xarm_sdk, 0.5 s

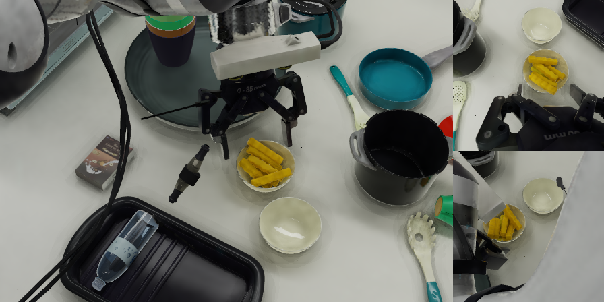R 625 -13 24, -40 -35 -85, -67 74 1, 88. Camera 88 -243 833, 52 27 -81, 46 -89 0
arm.set_servo_cartesian([625.2, -12.8, 24.3, 179.7, -32.0, -137.6])
arm.set_gripper_position(850)

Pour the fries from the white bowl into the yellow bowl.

arm.set_servo_cartesian([604.6, -34.2, 20.3, 180.0, -30.4, -138.3])
